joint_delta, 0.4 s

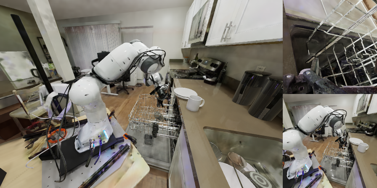R joints -24 53 42 -97 -73 86 47, 570 -78 -71, -23 -75 -62, -14 66 -74, 84. Camera -41 -497 405, 54 72 -45, 80 -60 0

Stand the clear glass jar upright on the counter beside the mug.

R596603450679642506262500
